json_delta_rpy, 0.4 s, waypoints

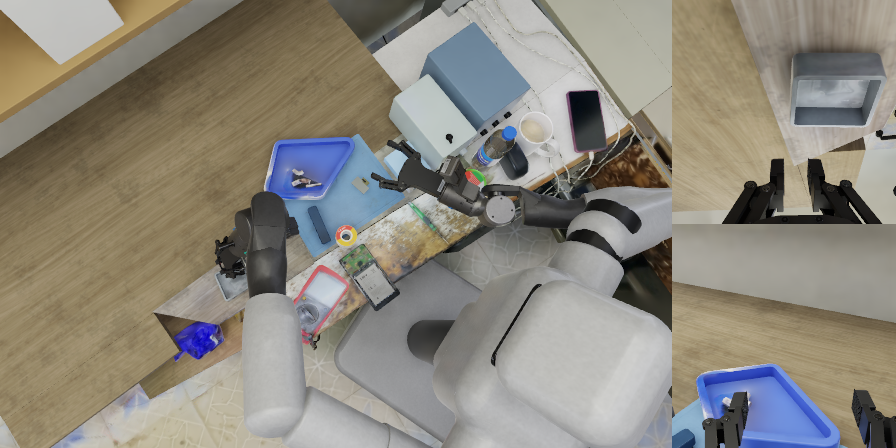R 375 -229 144, 99 11 -2, 11 -99 5, 72. L 549 147 78, 26 43 -87, -86 51 -1, 17. Camera 288 112 1173, 9 -16 -98, -84 -54 1

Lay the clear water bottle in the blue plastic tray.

{"right": {"position": {"x": -80.2, "y": -11.8, "z": -6.6}, "rotation": {"roll": 1.2, "pitch": -3.9, "yaw": -3.1}}, "left": {"position": {"x": 12.4, "y": 21.4, "z": 11.0}, "rotation": {"roll": 0.1, "pitch": 0.0, "yaw": 0.1}}}
